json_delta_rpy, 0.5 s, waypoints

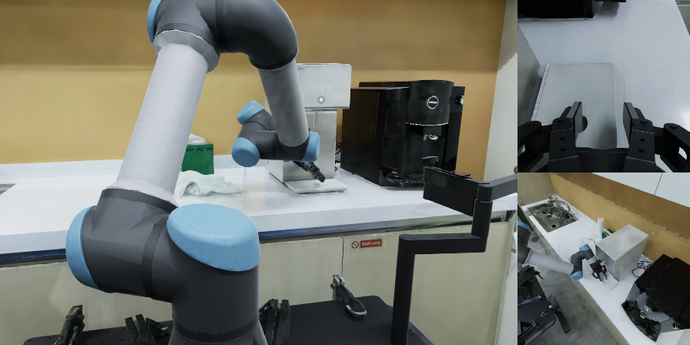R 605 -387 61, 3 -75 -66, -100 0 -4, 39. Camera -484 56 326, 95 -23 -22, -23 -97 0

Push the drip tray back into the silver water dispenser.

{"arm": {"position": {"x": -86.4, "y": 28.9, "z": 107.5}, "rotation": {"roll": 0.2, "pitch": -0.3, "yaw": 0.9}, "grip": 0.00}}
